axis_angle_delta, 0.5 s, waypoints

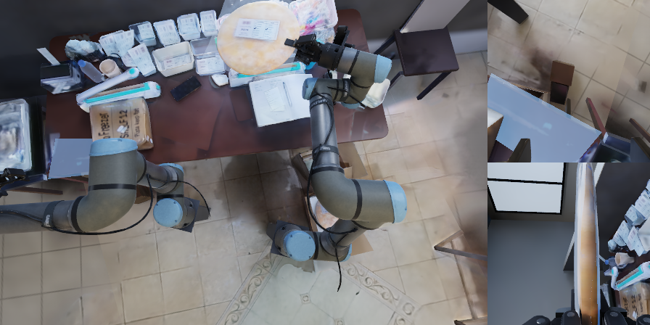R 650 -43 528, 18 97 -13, 3 -14 -99, 15. L -29 819 339, 0 -1 -100, -77 64 0, 88. Camera 81 -27 1258, 19 5 -98, 24 -97 0

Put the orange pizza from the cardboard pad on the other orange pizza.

right position: -9.3 -23.8 8.2; rotation: -0.10 -0.07 -0.99 21.1; gripper: 0.0
left position: 0.0 0.0 0.0; rotation: -0.26 -0.02 0.97 0.1; gripper: 8.8
